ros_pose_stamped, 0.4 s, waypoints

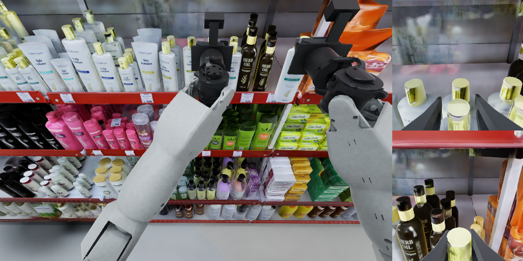R 628 -179 848, 100 -1 -1, -1 -100 -1, 21. L 711 36 810, 100 -1 0, -1 -100 -1, 35. Base. Camera 157 62 1042, 68 2 -73, 2 -100 -1
right_pose: {position: {x: 0.6283, y: -0.1789, z: 0.8478}, orientation: {x: -0.710, y: 0.007, z: -0.704, w: 0.001}}
right_gripper: {position: 0.0215}
left_pose: {position: {x: 0.7109, y: 0.0359, z: 0.8095}, orientation: {x: -0.706, y: 0.007, z: -0.708, w: 0.000}}
left_gripper: {position: 0.0350}
base: {forward: 0.0000, left: 0.0000, turn_left: 0.000}

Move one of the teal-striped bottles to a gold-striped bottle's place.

right_pose: {position: {x: 0.6284, y: -0.1786, z: 0.8478}, orientation: {x: -0.710, y: 0.006, z: -0.704, w: 0.002}}
right_gripper: {position: 0.0104}
left_pose: {position: {x: 0.6774, y: 0.0371, z: 0.8111}, orientation: {x: -0.708, y: 0.007, z: -0.706, w: 0.002}}
left_gripper: {position: 0.0356}
